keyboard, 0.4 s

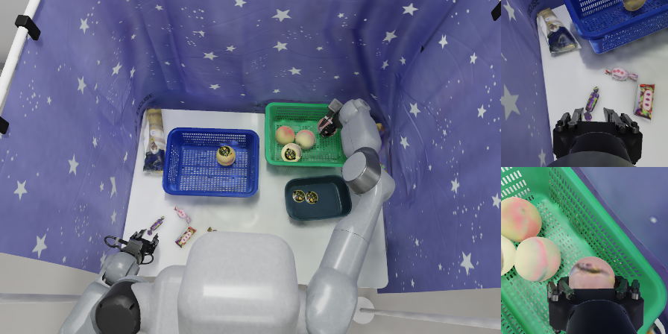R 327 1363 669, -11 95 29, 62 -17 76, 77. L -357 1352 229, 5 83 55, 92 17 -35, 42. Camera 1416, 1 94 34, 100 -1 0

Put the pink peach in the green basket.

R> f11 w1 z13 L> x1
